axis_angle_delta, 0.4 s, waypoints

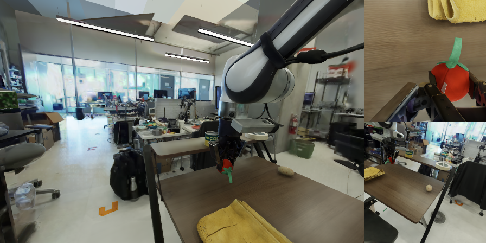R 693 168 112, 2 3 -100, 0 100 3, 42. Camera 361 478 340, 90 -39 -18, -40 -92 3

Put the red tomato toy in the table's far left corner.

position: 3.6 3.8 -6.5; rotation: -0.82 -0.49 0.30 1.9; gripper: 0.2
